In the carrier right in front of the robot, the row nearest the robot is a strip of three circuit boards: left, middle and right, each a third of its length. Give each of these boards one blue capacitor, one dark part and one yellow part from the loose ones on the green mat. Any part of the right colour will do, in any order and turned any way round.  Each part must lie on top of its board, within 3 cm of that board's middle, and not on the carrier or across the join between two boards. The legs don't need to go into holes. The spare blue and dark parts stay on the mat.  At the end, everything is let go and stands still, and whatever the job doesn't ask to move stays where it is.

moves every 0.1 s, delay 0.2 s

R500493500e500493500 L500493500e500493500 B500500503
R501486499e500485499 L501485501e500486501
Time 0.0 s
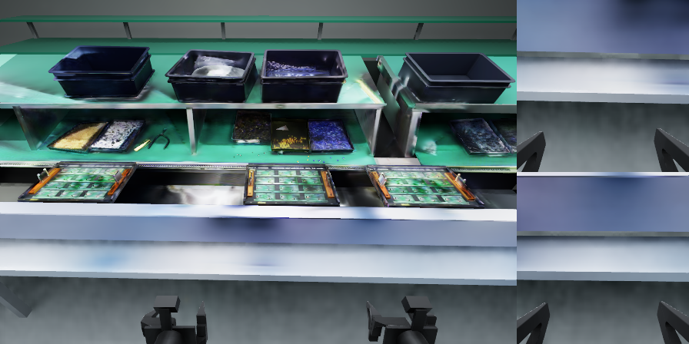C537 R576656323501537593600501499089e568645165 L455657325501538593600499499089e458645166 E500538

R501480499e500480499 L501480501e500480501
R501478499e499478499 L501478501e500478501
R501477499e499478499 L500477500e499478500
R501477499e500478499 L500477500e499478500
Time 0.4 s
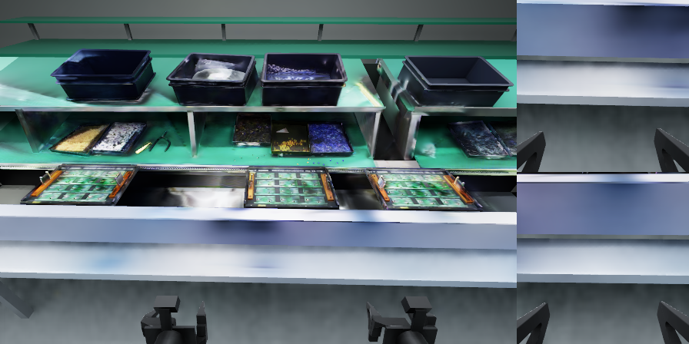C537 R578660321500538593600501499089e571649162 L456660321501538593600499500089e460648162 E500538

R500477500e500477500 L501478500e500478500
R500477500e500477500 L500478500e500478500
R501478499e500477499 L500477500e500478500
R501478499e500477499 L501477500e500478500
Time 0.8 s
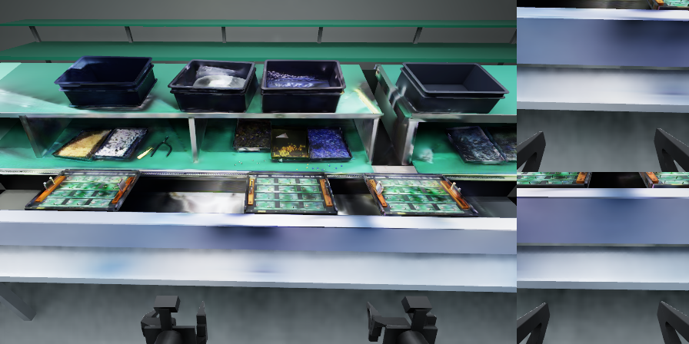C537 R577657326499537593600501501089e572646167 L455657325499538593600499501089e462645166 E500538

R501478499e500477499 L501478501e500478501
R501478500e499477500 L500478501e499478501
R501478499e499477499 L500477500e500478500
R500477499e500477499 L500477500e500478500
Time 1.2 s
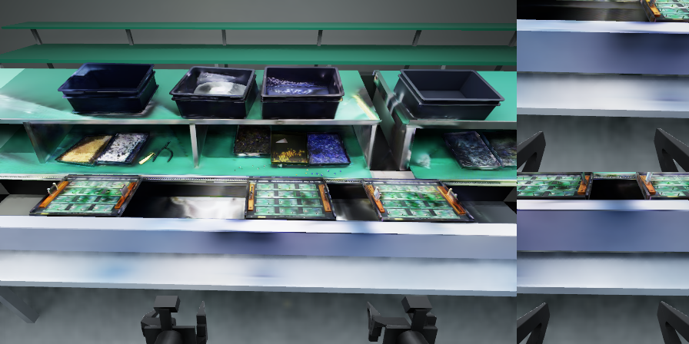C537 R577657324500537593600501500089e571646165 L455658323500538593600499500089e460646165 E500538

R500477500e500477500 L500478500e500478500
R500477500e500477500 L500477500e500478500
R500478500e500477500 L501477500e500478500
R501478500e500477499 L501477501e500478501
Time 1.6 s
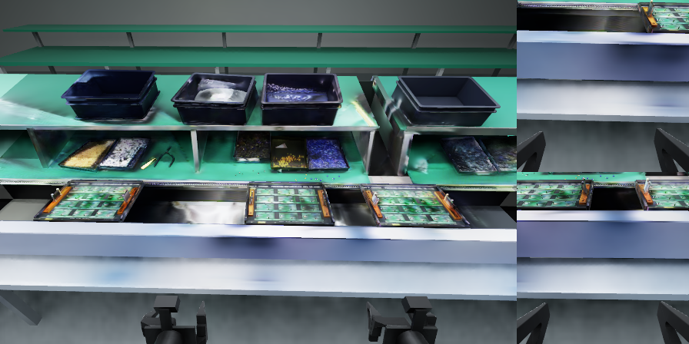C537 R580660326500537593600501500089e573649168 L458661327501538593600499500089e462649168 E500538

R501478499e500477499 L500478501e500478501
R500477499e500477499 L500477500e500478500
R500477500e500478500 L500477500e500478500
R500478500e500478500 L500478500e499478500
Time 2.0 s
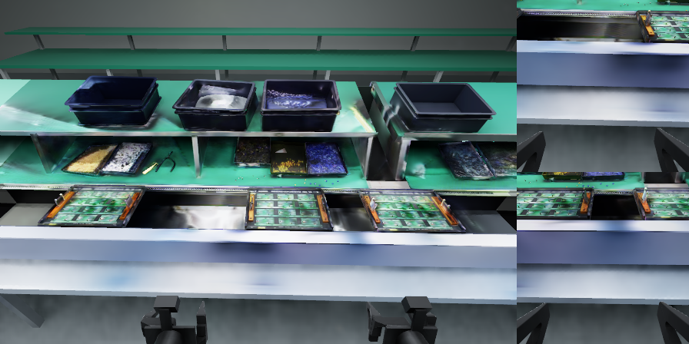C538 R577657325500537593600501500089e571646167 L455658325500538593600499500089e460646166 E500538

R500478500e499477500 L500478500e499478500
R500478499e499477499 L501478500e500478500
R500477499e500477499 L501477500e500478500
R501477500e500477500 L500477501e500478501
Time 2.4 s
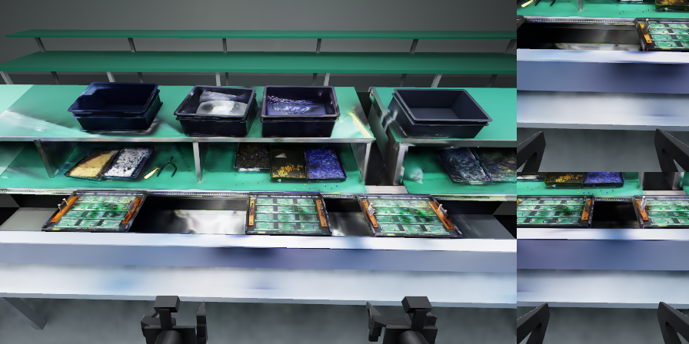C538 R577658326500537593600501500089e571646167 L455658326500538593600499500089e461646167 E500538

R501477500e500477500 L500477501e500478501
R500478500e500477500 L501477500e500478500
R500478499e500477499 L501478500e500478500
R500478500e500478500 L500478500e500478500
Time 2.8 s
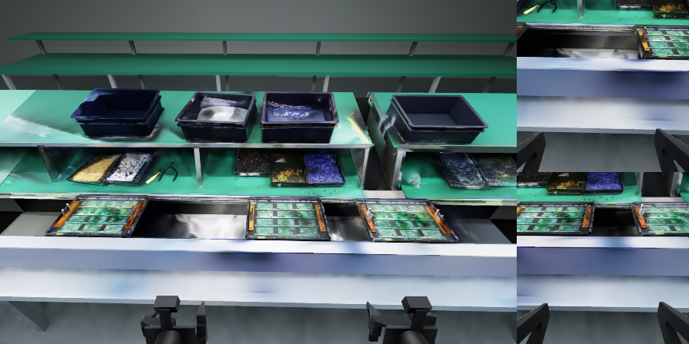C538 R575654324501537593600501498089e567643166 L453655326502538593600499499089e456643167 E500538

R500477500e500478500 L500477500e500478500
R500477500e500477500 L500477500e500478500
R500478499e499477499 L500478500e499478500
R501478499e499477499 L500478501e499478500
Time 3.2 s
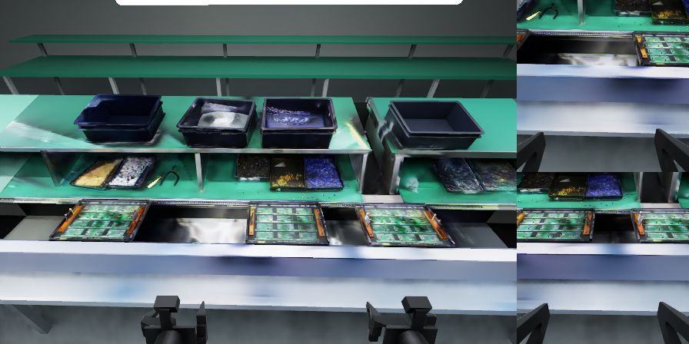C537 R571656325501537593600501499089e563645166 L449656326501538593600499499089e453644167 E500538

R501477500e500477500 L500477501e500478501
R500477500e500477500 L501477500e500478500
R500478500e500477500 L501477500e500477500
R500478499e500477499 L500477500e500478500
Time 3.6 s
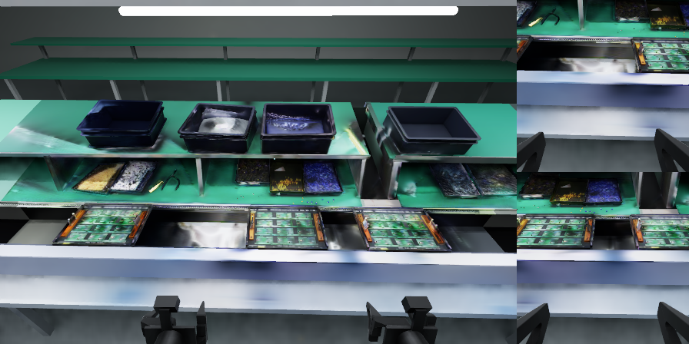C538 R578658326499537593600501501089e573647167 L456658325500538593600499501089e463646166 E500538

R501477499e500477499 L500477500e500478500
R501477500e500478500 L500478500e500478500
R500477500e500478500 L500478500e500478500
R500478500e500477500 L500478500e499478500
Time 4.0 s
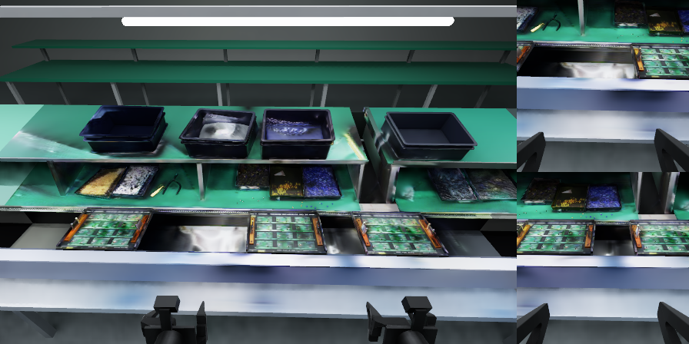C537 R578656325499537593600501500089e572644166 L456656324500538593600499501089e462644165 E500538

R500478500e500477500 L500477501e499478501
R500477500e500477500 L501477501e500478501
R500477499e499477499 L501477500e500478500
R500477499e499477499 L500478500e500478500
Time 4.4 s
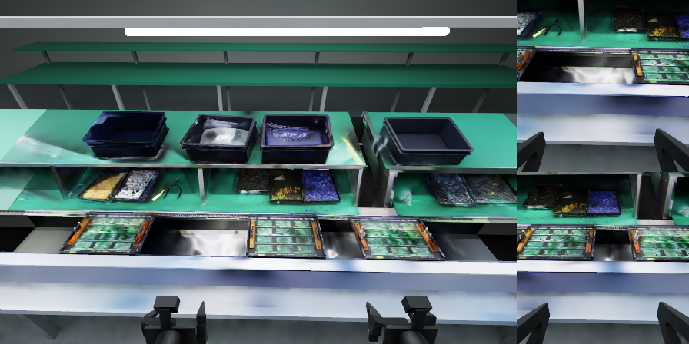C538 R578658324500537593600501499089e570647166 L456658325501538593600499500089e460646166 E500538

R500478500e500477500 L500478500e500478500
R501477500e500478500 L500477500e500478500
R501478500e500477500 L500477500e500478500
R500478499e500477499 L501478500e500478500
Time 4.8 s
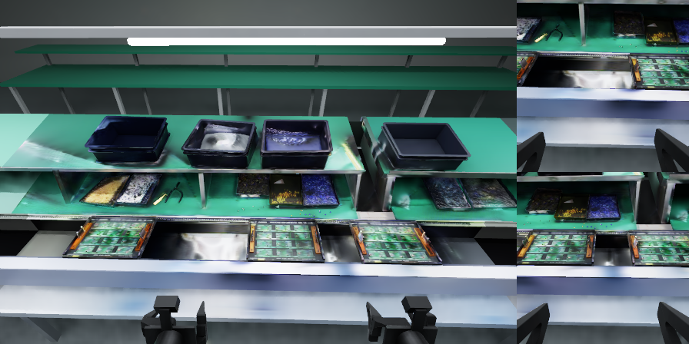C538 R577658323500537593600501499089e569647164 L455658323501538593600499500089e459646165 E500538

R500478499e500477499 L500478500e500478500
R500478500e500477500 L500478500e500478500
R500484500e500485500 L500484500e500485500
R500491500e500491500 L500491500e500492501
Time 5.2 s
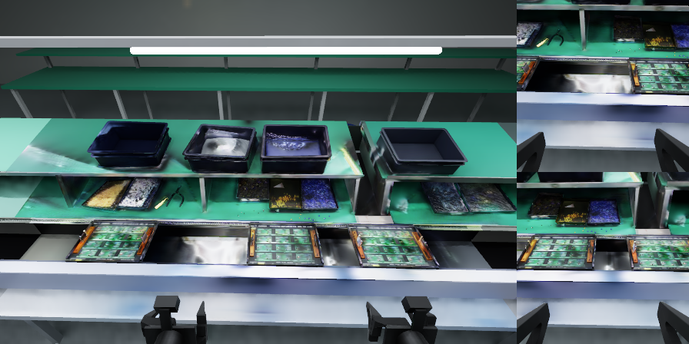C537 R577656327500537593600501500089e570645168 L455657327501538593600499500089e459645168 E500538

R501497499e500497499 L500497501e500497501
Re500498499 Le500499501
Re499499500 Le500499500
hold
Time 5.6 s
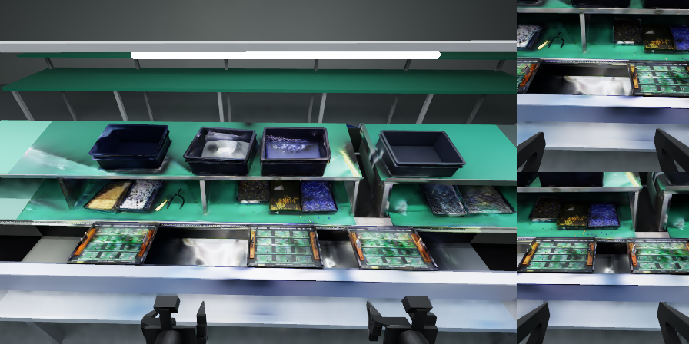C537 R578656326499537593600501501089e574646168 L457657325499538593600499501089e464645166 E500538

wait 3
B505499500
B510498500
B515498500
B518497500
B520497500
B520497500
B520497500
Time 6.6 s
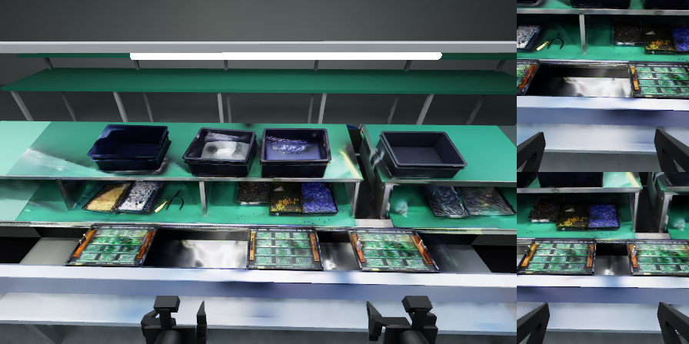C537 R579657326500537593600501499089e572646167 L457658326501538593600499500089e461646168 E500538

B520497500
B519496500
B519496500
B519496500
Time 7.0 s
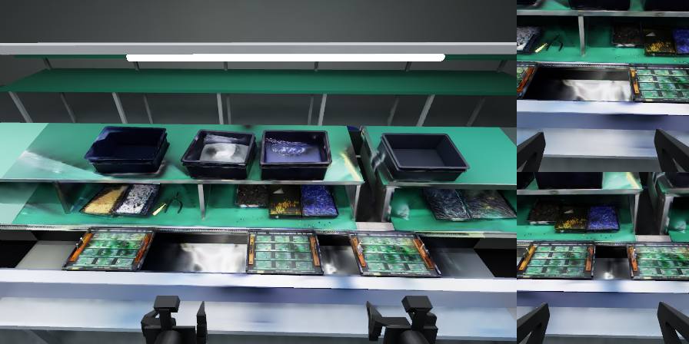C537 R579657327500537593600501500089e573647168 L457659327500538593600499500089e462646168 E500538

B519496500
B520497500
B520497500
B520497500
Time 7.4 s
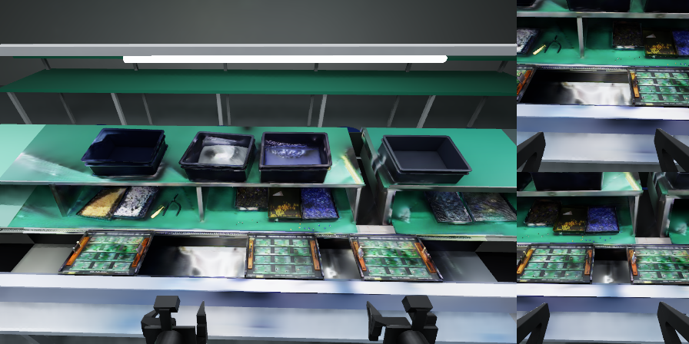C537 R577655325502537593600501498089e567645167 L455657328502538593600499498089e457644169 E500538

B520497500
B520496500
B520496500
B519496500
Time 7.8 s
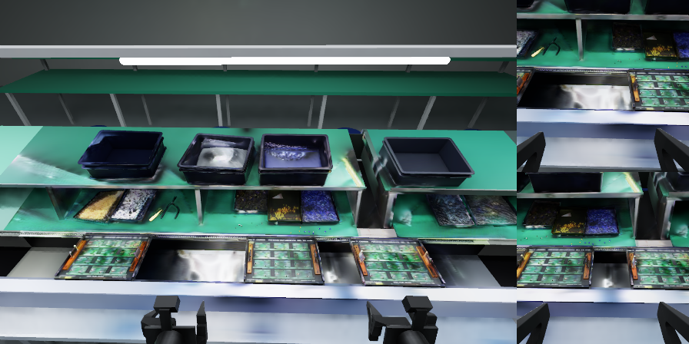C537 R572656327500537593600501499089e564646168 L450658328501538593600499500089e454645169 E500538

B519496500
B519497500
B519497500
B520497500
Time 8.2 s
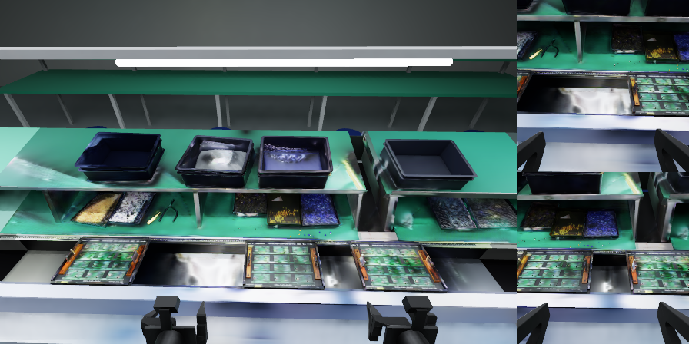C537 R577656325501537593600501499089e569646166 L455657326501538593600499499089e458645167 E500538

B520497500
B520496500
B520496500
B520496500
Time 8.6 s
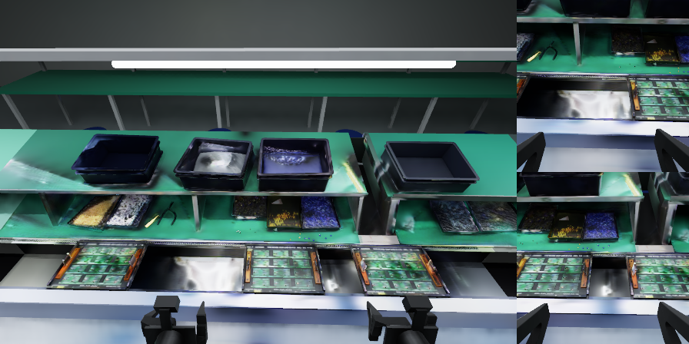C537 R580653324501537593600501498089e571643165 L458655326502538593600499499089e460643167 E500538

B520496500
B519497500
B519497500
B519497500
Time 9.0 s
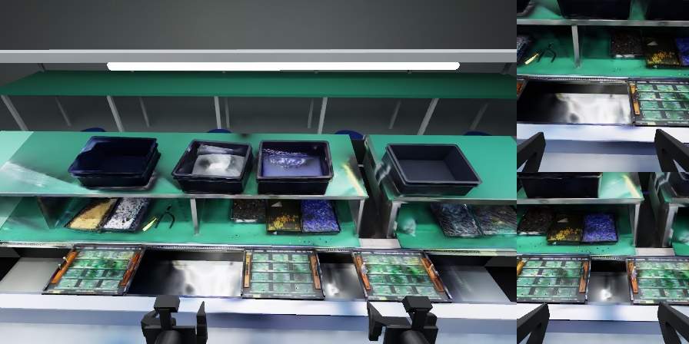C538 R579658325500537593600501500089e572647166 L457659324500538593600499500089e462647166 E500538

B519497500
B520496501
B520496500
B520496500
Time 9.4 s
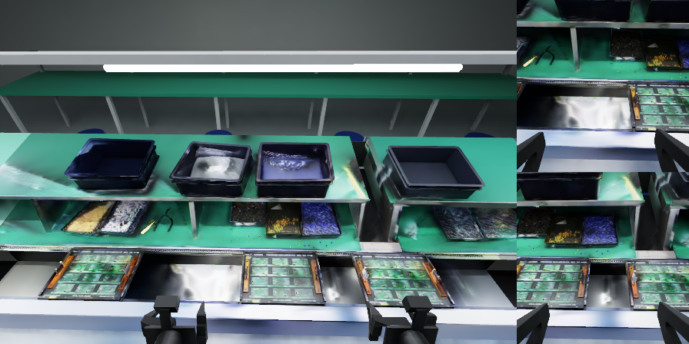C538 R575657324501537593600501499089e568646165 L453658325501538593600499499089e457646166 E500538

B520496500
B520497500
B520497500
B519497500
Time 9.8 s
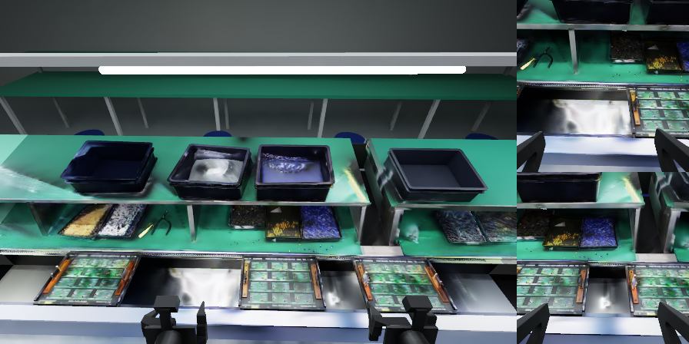C537 R574656328502537593600501498089e564646170 L452657330502538593600499498089e454645172 E500538

B519497500
B519496500
B519496500
B520496500
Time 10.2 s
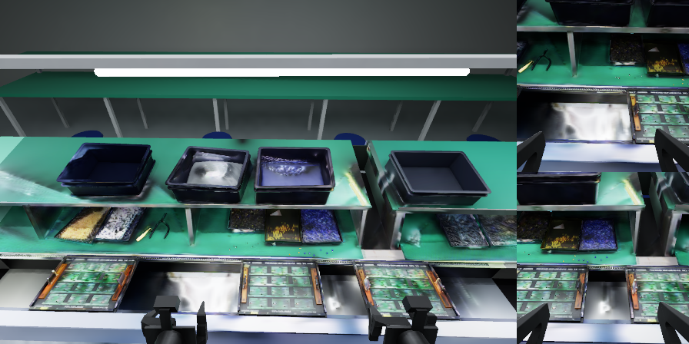C537 R578659325500537593600501500089e571649167 L456660325500538593600499500089e461648166 E500538

B520496500
B520497500
B520497500
B520497500
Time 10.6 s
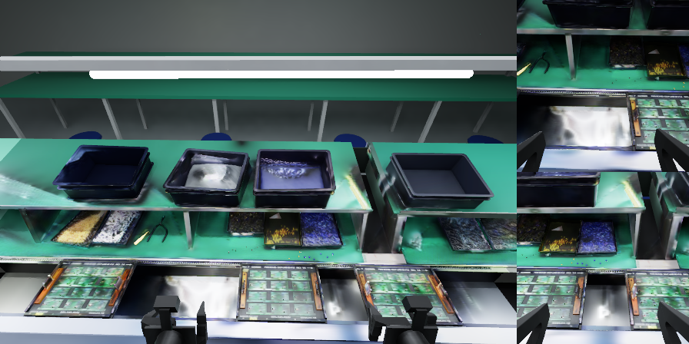C537 R577656327501537593600501499089e569645168 L455657327501538593600499499089e459645169 E500538

B520497500
B519496500
B519496500
B519496500
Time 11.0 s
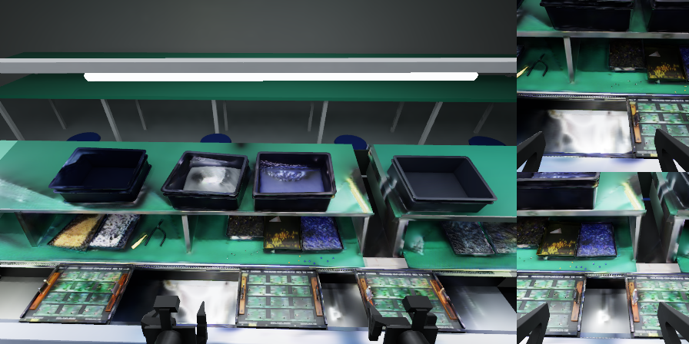C538 R578656324500537593600501499089e570646165 L456657325501538593600499500089e460645166 E500538

B519496500
B520497500
B520497500
B520497500
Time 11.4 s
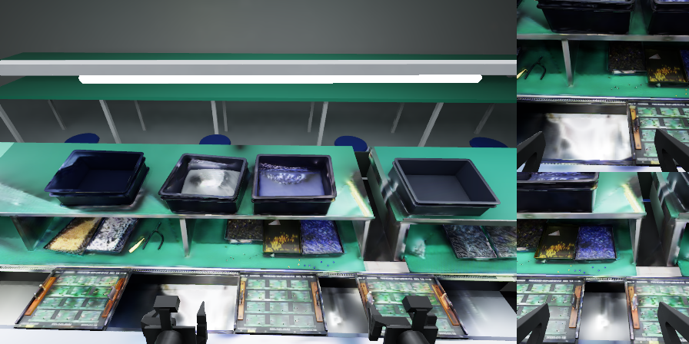C538 R576658325501537593600501498089e567647167 L454659327502538593600499498089e457647168 E500538

B520497500
B520496500
B519496500
B519496500
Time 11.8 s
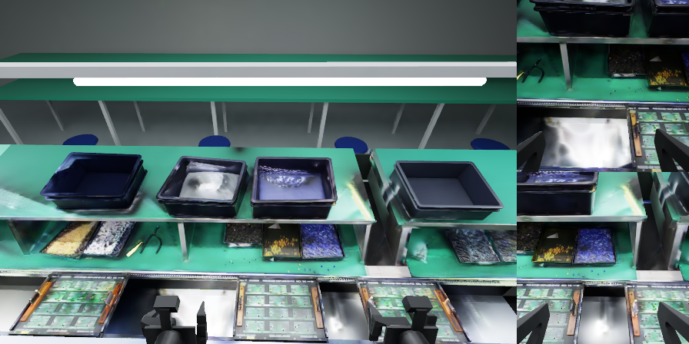C537 R577657324501537593600501499089e570646165 L455658324501538593600499499089e459646166 E500538

B519496500
B520497500
B520497500
B520497500
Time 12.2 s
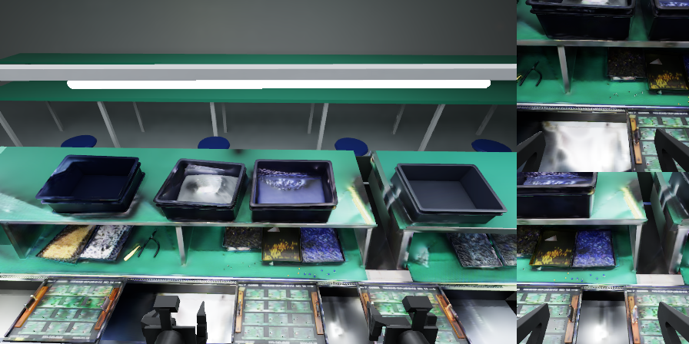C537 R579658324501537593600501499089e571648166 L457660325501538593600499499089e461647166 E500538

B520497500
B520496500
B519496500
B519496500
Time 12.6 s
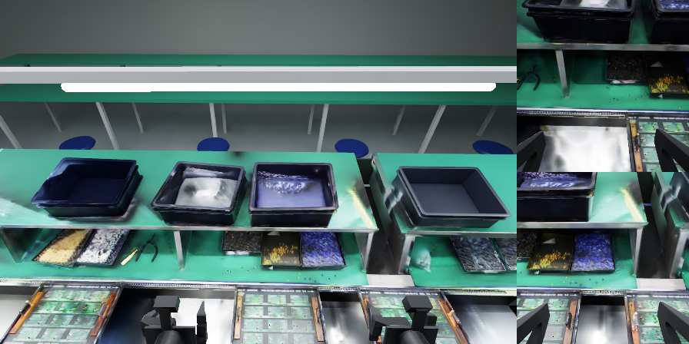C538 R579658324500537593600501499089e571648166 L457660325501538593600499499089e461648166 E500538

B519496500
B520497500
B520497500
B520497500
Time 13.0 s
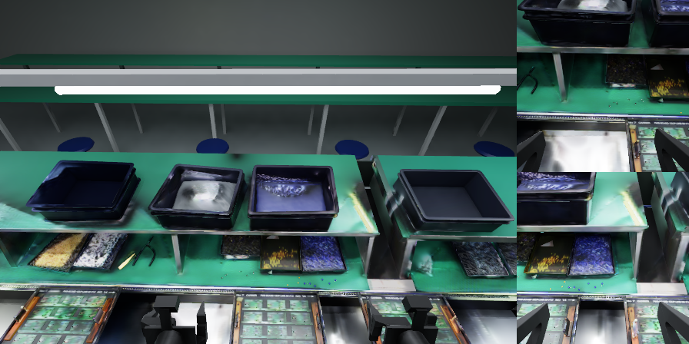C537 R577657326501537593600501499089e569646167 L455658326501538593600499499089e459646168 E500538

B520497500
B519496500
B519496500
B519496500
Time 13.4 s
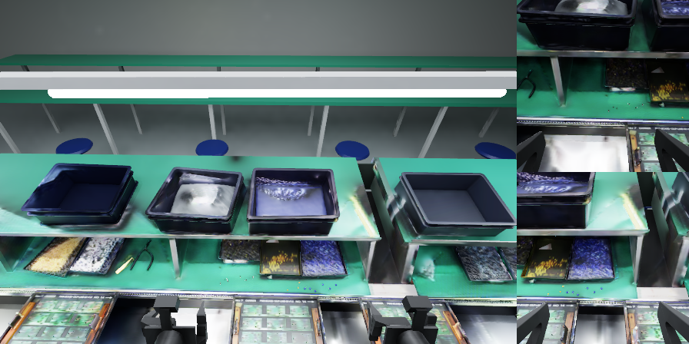C537 R577653324501537593600501499089e569643166 L455655325501538593600499499089e459642166 E500538

B520497500
B520497500
B520497500
B520496500
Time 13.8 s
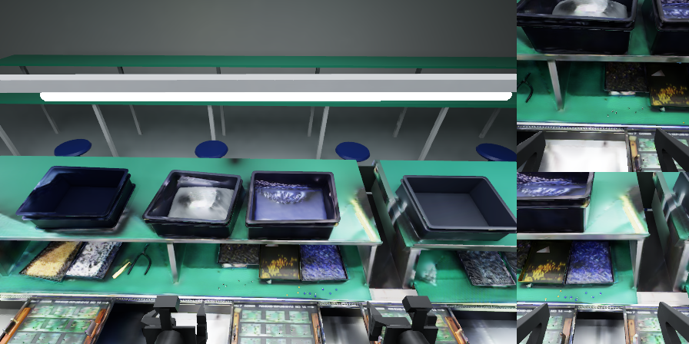C538 R576658325501537593600501499089e568648167 L454660327502538593600499499089e457648168 E500538

B520496500
B519496500
B519497500
B519497500
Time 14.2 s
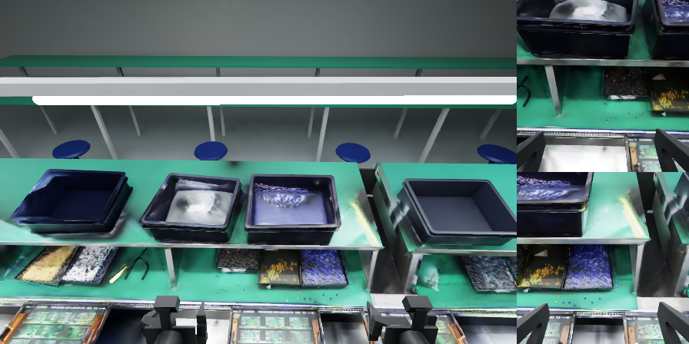C537 R578656326501537593600501499089e570646167 L456658326501538593600499499089e460645168 E500538

B520497500
B520497500
B520496500
B520496500
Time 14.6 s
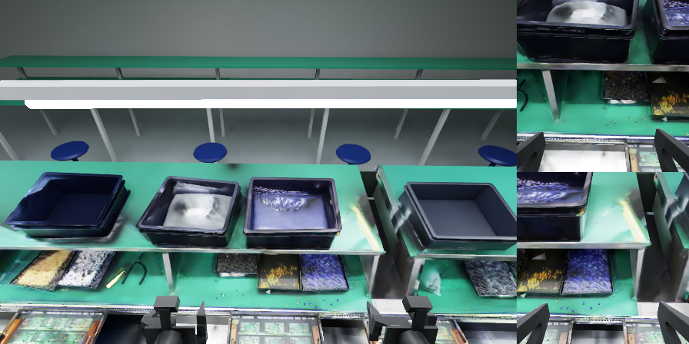C537 R581660327500537593600501500089e574649169 L459661327501538593600499500089e463649169 E500538

B515497500
B510498500
B505498500
hold
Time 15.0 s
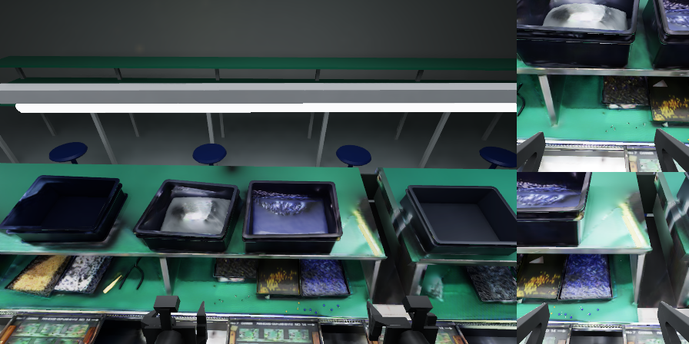C537 R578656324500537593600501500089e572646165 L456658324500538593600499500089e462646165 E500538

hold
E472650
E472650
E486607
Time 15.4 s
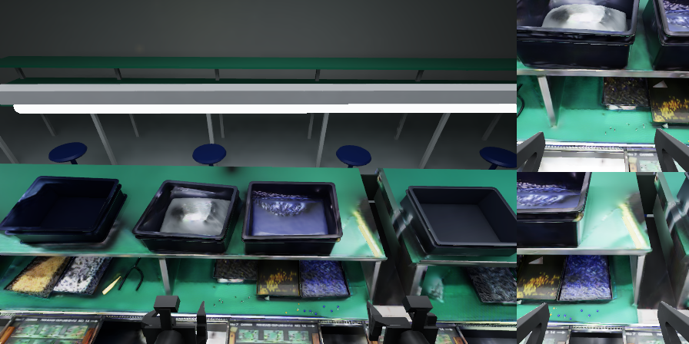C538 R579660324501537593600501499089e571650166 L457661326502538593600499499089e460649167 E499541

E499531
hold
hold
R500507502496500500460 L500506501496500499460
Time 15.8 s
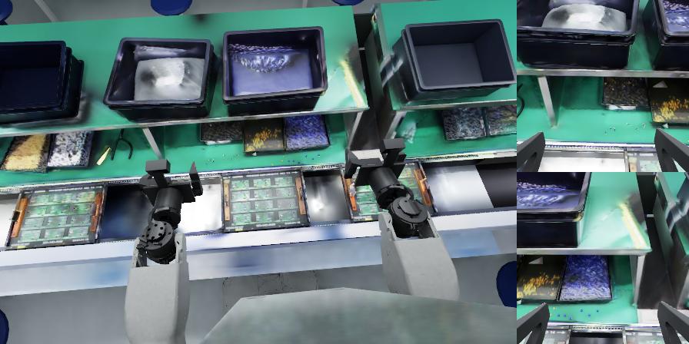C568 R567649327492537593600501508089e574638168 L445650317493538592600499508089e464638159 E494568

R500515505493501500460 L499514503493500499460
R500528508487501499460 L498527505487499498460
R499536510483501499460 L499537506483499497460
R498546511478502499475 L499547508479498496474
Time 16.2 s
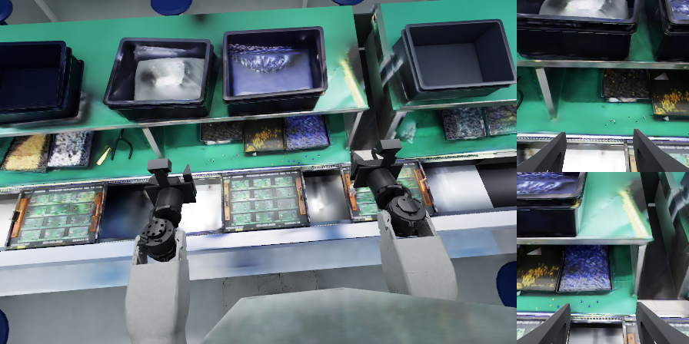C568 R567655327493545589600501508046e574639170 L445655317493545589600499509046e464639161 E494568

R496552512475502499491e498513541 L500552509476498496491e494512537
R494554514475502500500e497513547 L502553510475498495500e493512543
R494553515475501499500 L503551512475499496500
R496553517475501498500 L500551514475499497500
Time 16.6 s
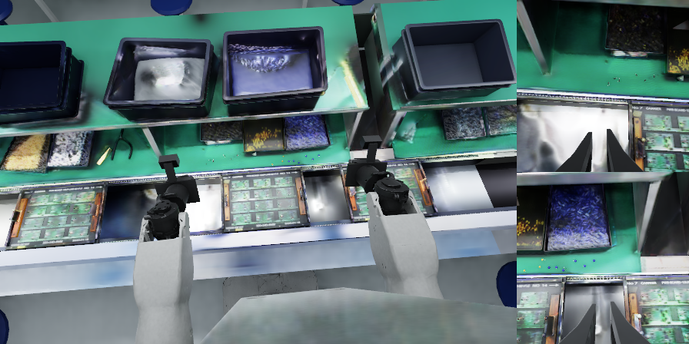C568 R567676329496572569600502504012e573644183 L445676318494572569599497512012e462643172 E494568

R499563516469500496500e629483600 L499563511469500497500e355485568
R504584519455497491500e641465647 L491581513455505499500e329466612
R507599523442493488500e637442692 L488596516442510501500e321443658
R513603534443489484500e616430712 L480602524441514505500e335430681
